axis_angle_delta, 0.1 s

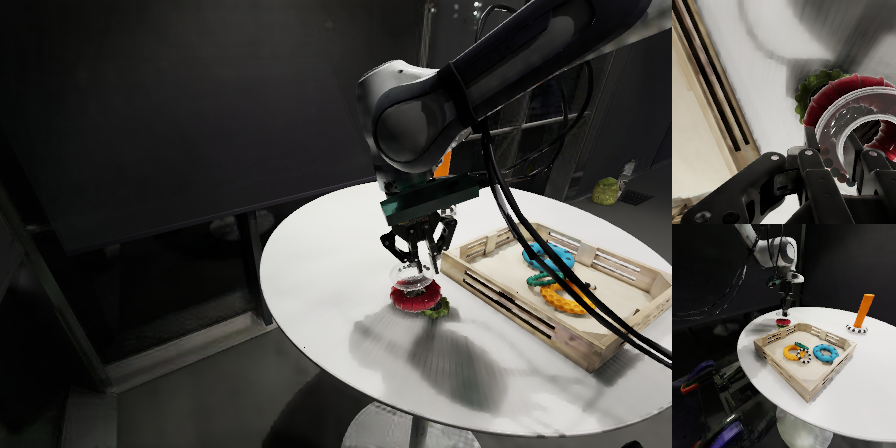R 621 184 75, -24 -17 -96, 41 87 -26, 23. Camera 280 556 435, 77 -42 -47, -50 -86 -5

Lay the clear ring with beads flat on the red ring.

position: -0.1 -0.2 -1.0; rotation: 0.08 -0.99 -0.08 1.4; gripper: 0.0
